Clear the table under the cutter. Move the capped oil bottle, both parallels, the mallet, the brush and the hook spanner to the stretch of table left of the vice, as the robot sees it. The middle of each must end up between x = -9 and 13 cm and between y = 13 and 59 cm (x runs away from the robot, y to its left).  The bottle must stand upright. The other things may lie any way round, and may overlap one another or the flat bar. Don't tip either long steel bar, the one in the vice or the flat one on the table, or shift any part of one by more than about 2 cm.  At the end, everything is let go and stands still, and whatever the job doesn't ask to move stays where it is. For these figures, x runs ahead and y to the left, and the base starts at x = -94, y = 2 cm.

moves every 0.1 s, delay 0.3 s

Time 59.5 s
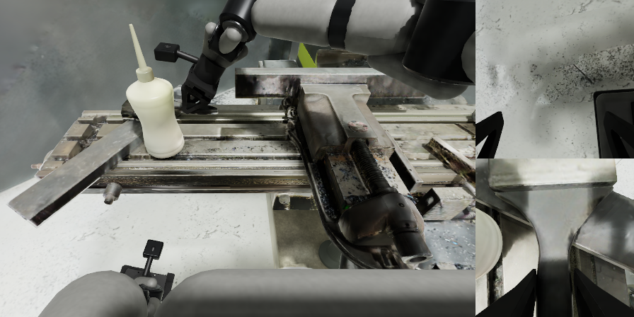C545 R470581372447584503508501600037e554518309 L439682308484587547597523490089e454601212

hold
hold
R503493499
R506486500
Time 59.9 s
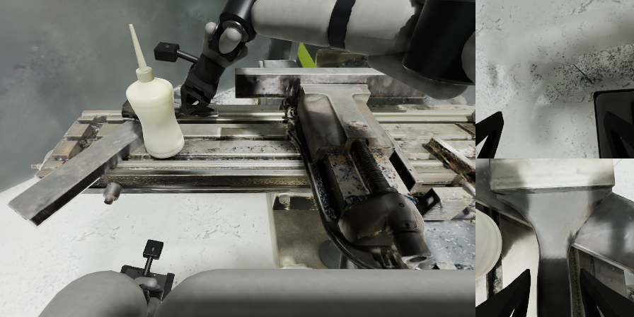C545 R470581373446584503508501600044e554518309 L439682308484587547597523490089e454601212

R511475500
R515467502
R520460492500503499500
R526458482501506498500
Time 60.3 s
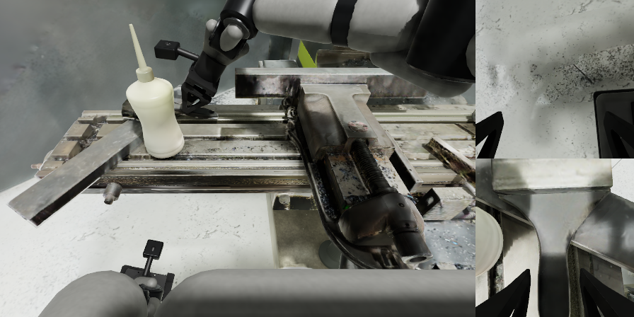C545 R472579373447585504507500600044e555517308 L439682308484587547597523490089e454601212

R535459476502510497500
R544463476502513496500
R557475477501515497500
R565484478500516498500
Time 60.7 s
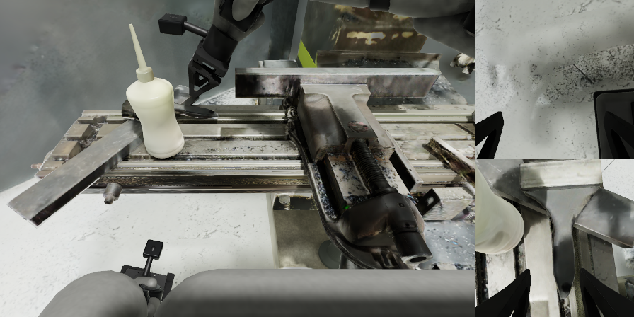C545 R479566367449586506512500599044e564508304 L439682308484587547597523490089e454601212

R572493480499517498500
R574498482498517498500
R571497481498517499500
R570496481499517499500
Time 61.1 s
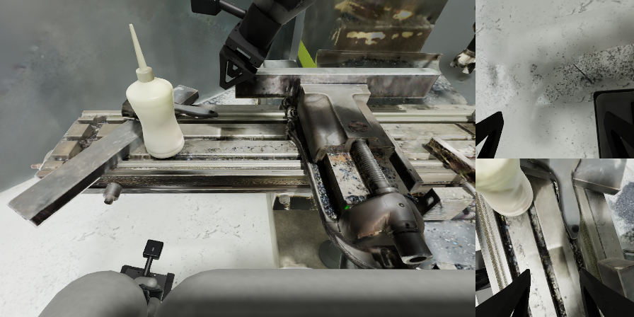C545 R499557358454587517530498595044e581499293 L439682308484587547597523490089e454601212

R570497481499516499500
R570498482499516500500
R570498482499517500500
R568498480498517500500
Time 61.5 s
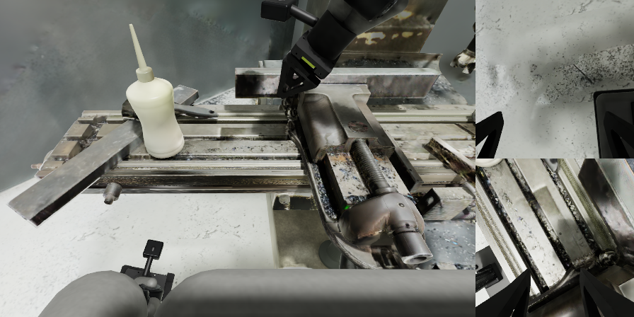C545 R526557351460588524550499587044e596496276 L439682308484587547597523490089e454601212

R567500480498516500495
R567502479499516500495
R567508478499516500495
R566511479499516500500
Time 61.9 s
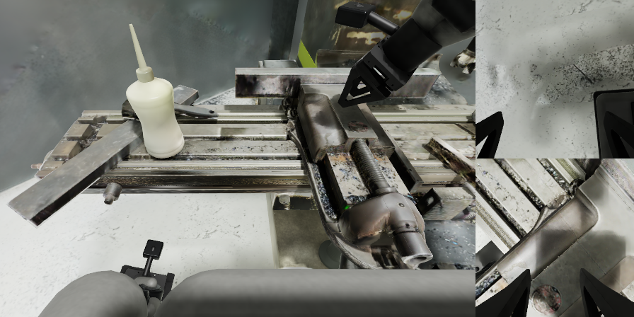C545 R553557344467589531568499574043e606495258 L439682308484587547597523490089e454601212

R564515479499516500500
R563517479499516500500
R562517480499516501500
R562517481499516501500
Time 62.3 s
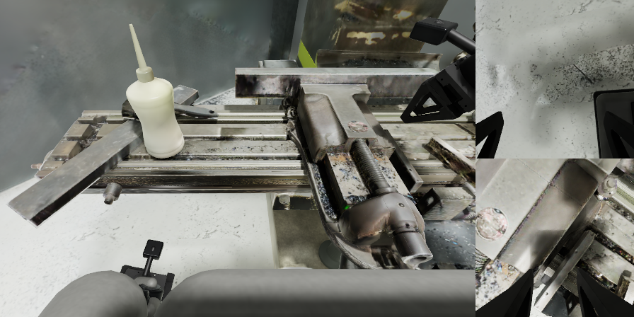C545 R580562336475590536582500557039e610498241 L439682308484587547597523490089e454601212

R554516483499514501500
R543514485499511501500
R528509490499507501500
R520506493499505500500
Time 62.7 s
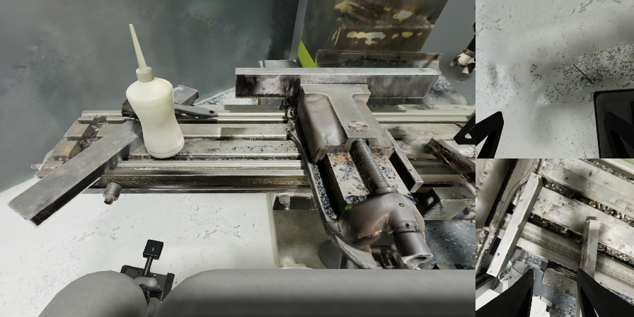C545 R603568329483590540592500540039e610500230 L439682308484587547597523490089e454601212

R509503496
R504501498
R502500498
R502500499
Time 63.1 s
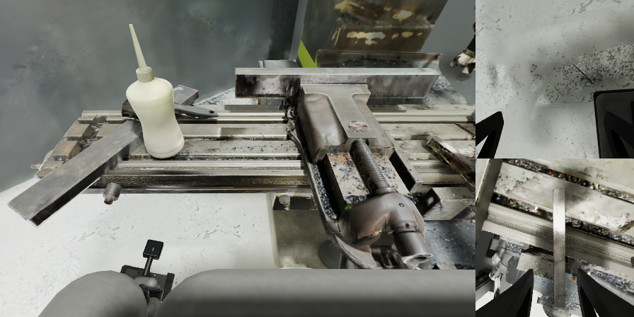C545 R614571326487591540595500531039e610501228 L439682308484587547597523490089e454601212

R502500499
R502500499
hold
hold
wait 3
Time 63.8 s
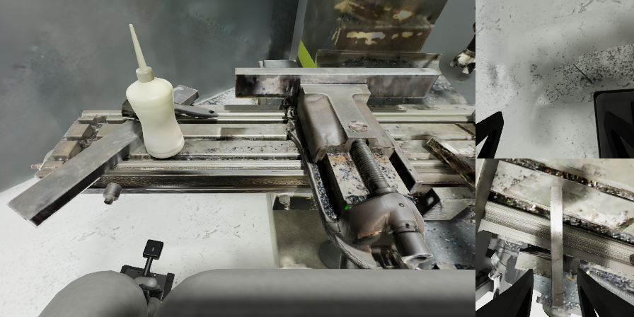C545 R614572326487591540595500531039e610501227 L439682308484587547597523490089e454601212

R501507502
R501515504501499501500
R499524507
R497527511
R494523512
R493519509
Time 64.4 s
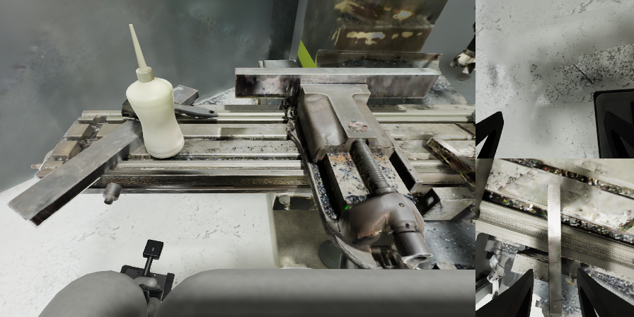C545 R615576327486590541595501531039e610502229 L439682308484587547597523490089e454601212

R495512507
R496509506
R496504504
R497500502
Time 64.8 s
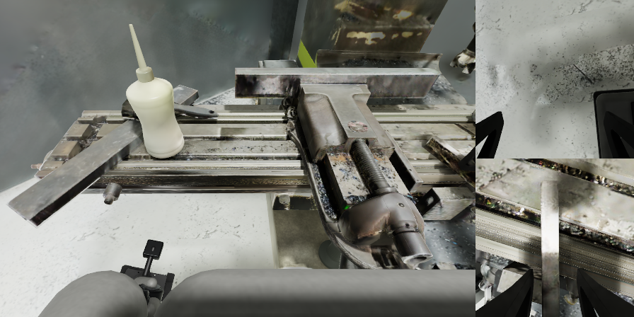C545 R615585330487590541595500531039e612502235 L439682308484587547597523490089e454601212

R498498501500500500462
R498498501500500500462
R498498501500500500476
R498498502500500500486
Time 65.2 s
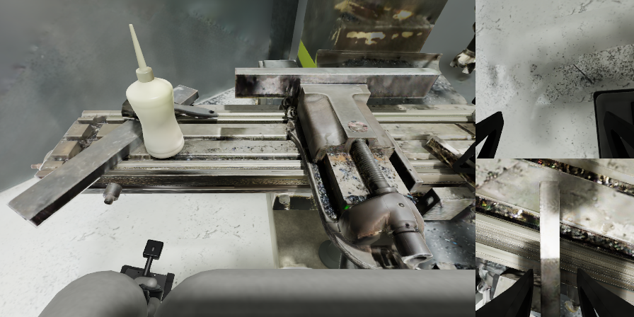C545 R614587331487590541595500531032e612503236 L439682308484587547597523490089e454601212

R498498501500500500486
R498498501500500500486
R498498501
R498498501
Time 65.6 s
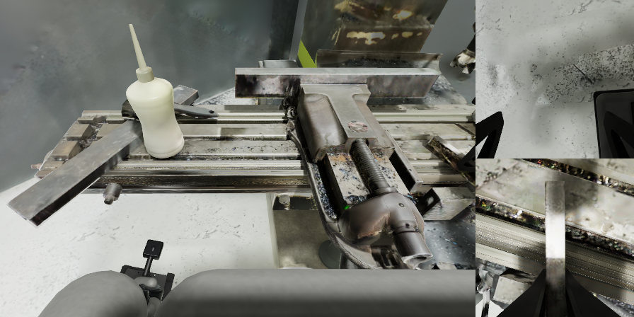C545 R614587331487590541595500531015e612503237 L439682308484587547597523490089e454601212

R498498501
R499498501
hold
hold
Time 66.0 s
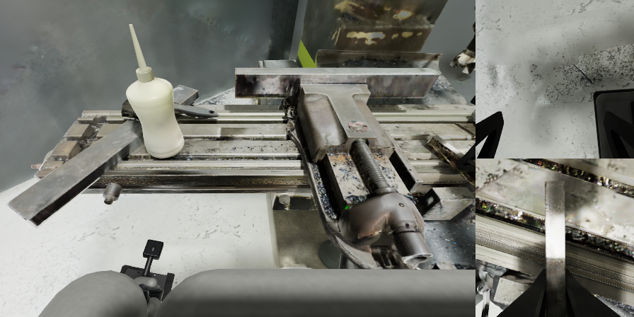C545 R614587331487590541595500531015e612503237 L439682308484587547597523490089e454601212

R501492499
R502485499
R497476500500498500490
R491466505502495499490
R478452510504488499490
R470445512505483498490
R457449513505478498490
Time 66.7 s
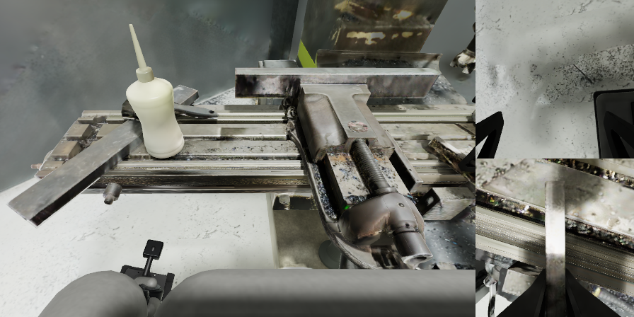C545 R612584330485592537595503532015e612502236 L439682308484587547597523490089e454601212

R449456514505474498490
R440464514504470499490
R441465515505469499490
R441469515505469499490
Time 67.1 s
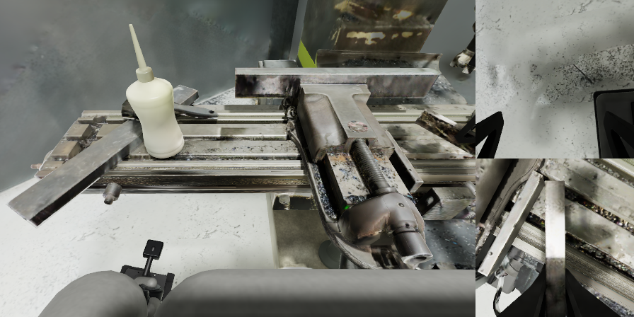C545 R599568332476591535584501554015e610500234 L439682308484587547597523490089e454601212

R439474514505469498490
R438483513504469497490
R437489513503468497490
R438494512503469497490
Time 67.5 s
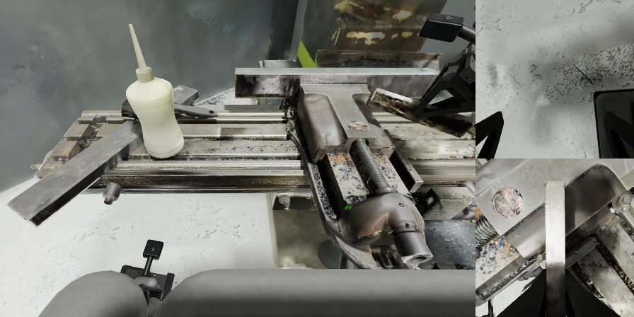C545 R575558337463589525556499583015e609497241 L439682308484587547597523490089e454601212

R438498512503469497490
R441499514503470498490
R440500514504470498490
R440504513504470499490
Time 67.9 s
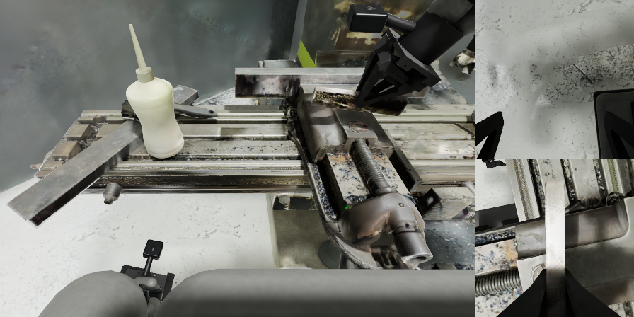C545 R550556340458590510515496599015e607496256 L439682308484587547597523490089e454601212

R439507512503469500490
R439511513503469501490
R439514512503470501490
R439517511502470502490
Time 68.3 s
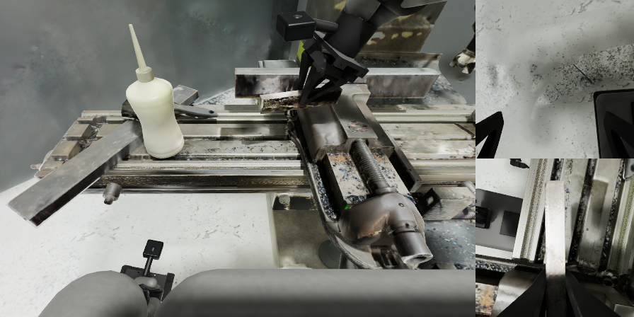C545 R526559344458591496474492596015e600499275 L439682308484587547597523490089e454601212

R438518511501469503490e459536550
R444522510501473503490e458537543
R451527507501477503490
R465530504500483501490
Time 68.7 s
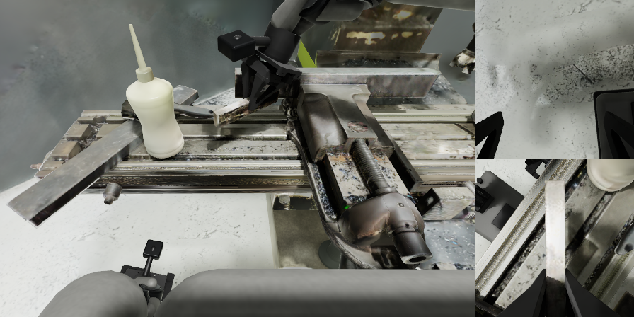C545 R503566349461590481437489577015e587508294 L439682308484587547597523490089e454601212

R473528505500488502490
R486521503501494501490
R494516502
R500511502
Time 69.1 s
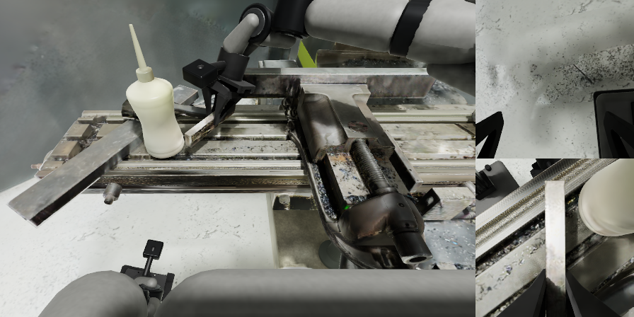C545 R487578352466589470418487556015e573521307 L439682308484587547597523490089e454601212

R500509503
R500503503e497496500
R500498503e497493499
R501496503
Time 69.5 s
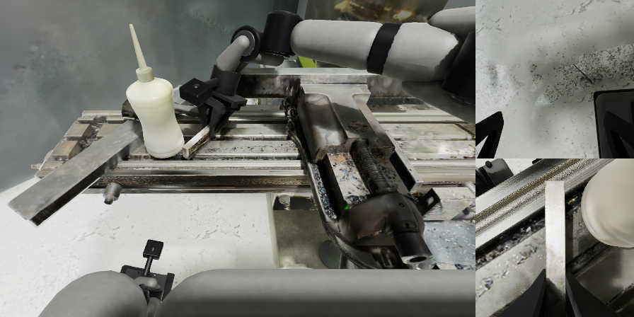C545 R485586351467589469416488553015e570526309 L439682308484587547597523490089e454601212

R501497502
R501497502
R500497502
R501497502
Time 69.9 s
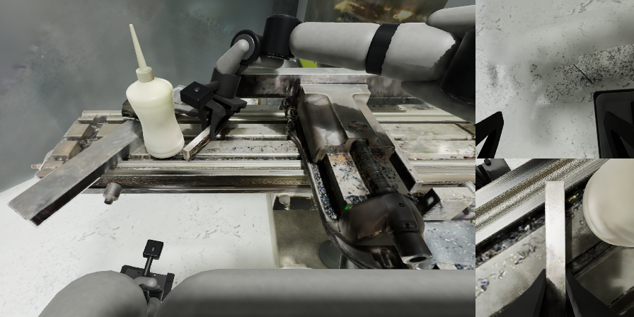C545 R485587352467590470416487553015e569526309 L439682308484587547597523490089e454601212

R501498502
R501498502
R500498501
R500498500
R500498501
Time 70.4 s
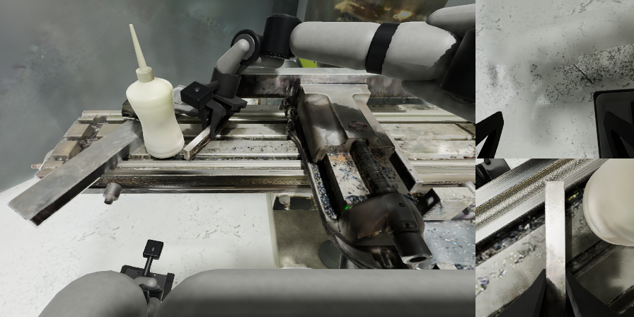C545 R485587352467590470416487553015e569525309 L439682308484587547597523490089e454601212

hold
hold
R500498500
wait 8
R500499500500500500514
R500498500500500500514
R500498500500500500513
hold
R501502499
R501502499
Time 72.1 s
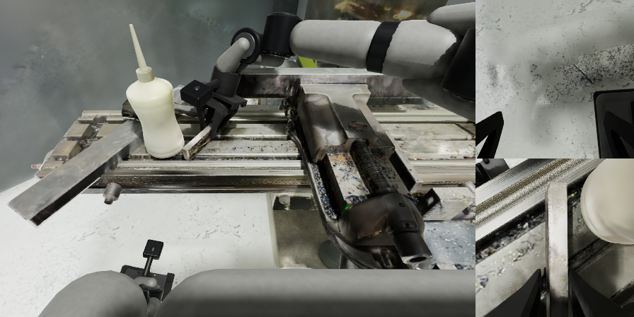C545 R485586353467590471416486553026e569525309 L439682308484587547597523490089e454601212

hold
R502493501
R504486503
R505475506500499501500
R507466510500498501500
R518463508500505499500
R527464502500513497500
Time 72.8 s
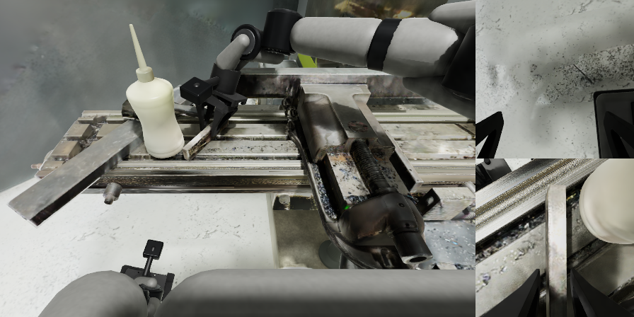C545 R485583353467590470416486552027e569524309 L439682308484587547597523490089e454601212

R537471496499520495500e529458475
R540476495499524494500e529457470
R545483493498528493500
R546484492497530494500
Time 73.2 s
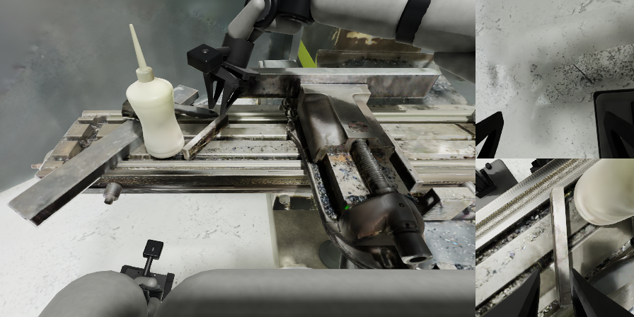C545 R492570354465590473422488561027e574516305 L439682308484587547597523490089e454601212

R548488491495530494500
R547489492495530494500
R545488491495530495500
R544488489495530496500
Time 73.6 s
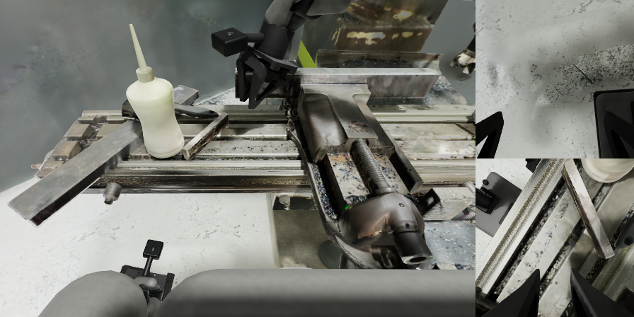C545 R508565351465592482450498586027e585503293 L439682308484587547597523490089e454601212

R546489490494530497500
R546489490493530498500
R545489490493530499506
R544490489493530499506
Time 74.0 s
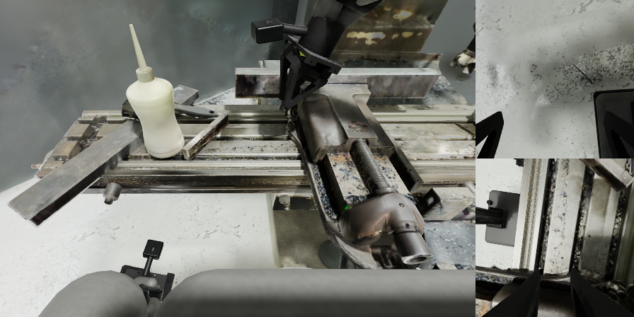C545 R526561347465593489490508599027e592496281 L439682308484587547597523490089e454601212

R545491489493530500506
R545491489493530501500
R545496489492530502500
R544500490492530503500
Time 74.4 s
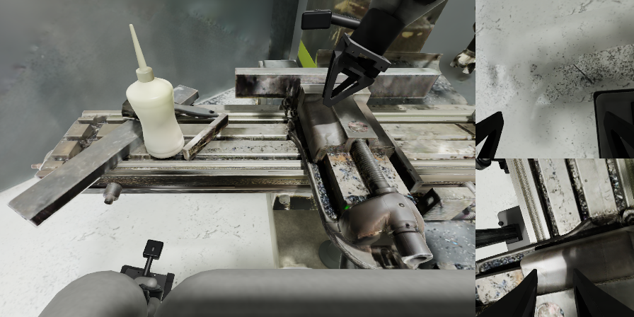C545 R543558343462592494531518593032e597493270 L439682308484587547597523490089e454601212

R545508491493531504500
R544514490493531505500
R543519489493531506500
R544521489493531506500
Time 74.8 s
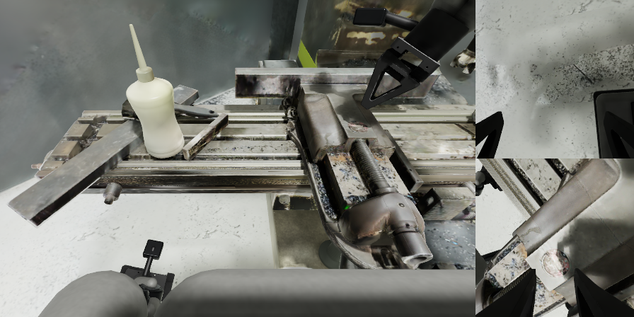C545 R559557339458591501564529571034e602493262 L439682308484587547597523490089e454601212

R543519489494530507500
R542518490495530508500
R535516493497525507500
R529514494498521506500
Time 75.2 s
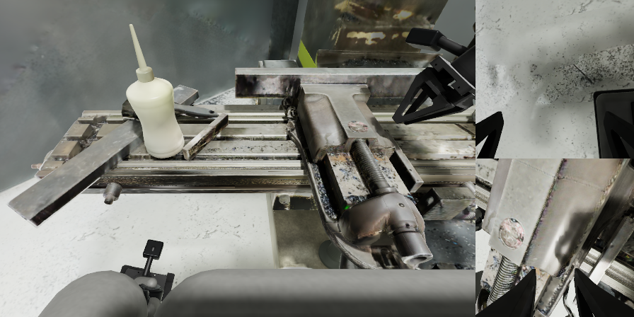C545 R575564335454588512584540536034e606496254 L439682308484587547597523490089e454601212

R519508497499514504500
R515505497499509502500
R508502499500505501500
R504501500
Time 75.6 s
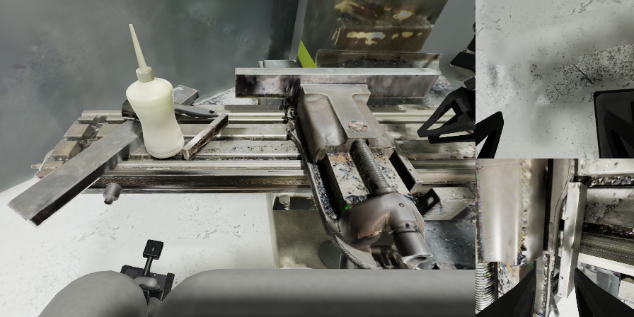C545 R587570332451584523587549507034e609498248 L439682308484587547597523490089e454601212

R502501500
hold
hold
hold
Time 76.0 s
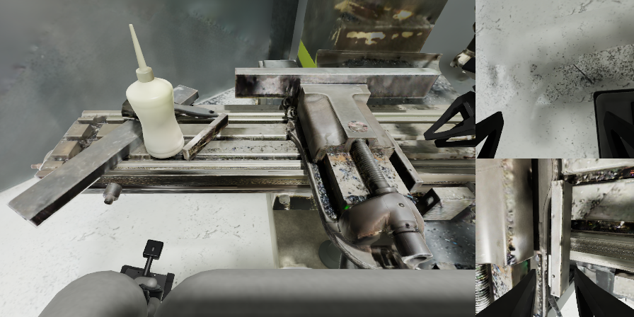C545 R589571332452584525587550502034e609499246 L439682308484587547597523490089e454601212

hold
hold
hold
R501498500
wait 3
R497506502
R494513504500502500500
R488522505
R482526507
